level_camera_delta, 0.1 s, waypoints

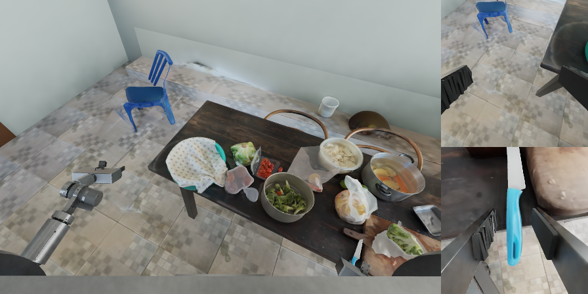R 563 996 170, 36 78 50, 81 0 -59, 38. L -528 863 572, 1 67 74, 100 2 -3, 96. Base. Camera 1028, 0 77 63, 100 0 0

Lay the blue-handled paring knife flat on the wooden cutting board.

R502510504500500500493 L500499500 B500500501
